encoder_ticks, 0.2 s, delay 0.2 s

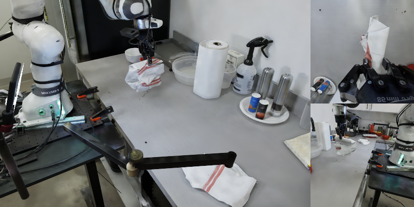R joints 16 1 -13 -144 -17 145 15, 466 3 201, 2 -15 -99, -2 99 -15, 44. Camera -96 -997 740, 43 70 -57, 86 -52 0
2227,2055,1898,408,1860,3697,2219,44

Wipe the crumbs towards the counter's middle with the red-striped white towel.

2319,2088,2001,431,1882,3666,2402,5
